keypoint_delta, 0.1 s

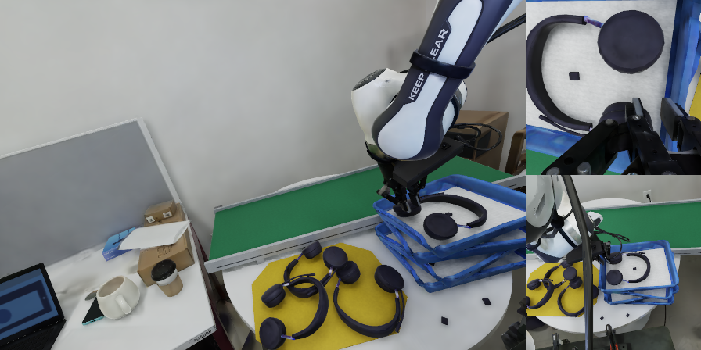R 290 391 503, 27 96 3, -93 27 -23, 24. Camera 599, -10 40 91, 97 24 0

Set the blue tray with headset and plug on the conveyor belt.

R469500493517490501527495504
